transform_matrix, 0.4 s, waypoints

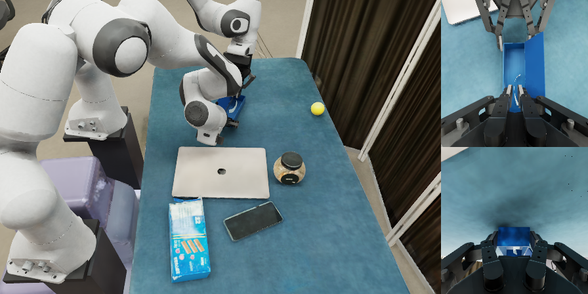R 444 232 25, 28 65 -71, -92 39 0, 52. L 486 333 81, -13 -32 -94, -92 39 0, 10. Camera 406 -640 847, 1 67 -74, 100 -2 0
right matrix: -0.275 -0.921 0.275 0.444 -0.654 0.389 0.649 0.232 -0.705 -0.001 -0.709 0.025; gripper: 0.052
left matrix: -0.367 -0.921 -0.132 0.486 -0.865 0.390 -0.317 0.333 0.343 -0.002 -0.939 0.081; gripper: 0.010

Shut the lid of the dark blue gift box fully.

right gripper: 0.051
left matrix: -0.366 -0.921 -0.137 0.480 -0.865 0.391 -0.314 0.335 0.343 0.003 -0.939 0.106
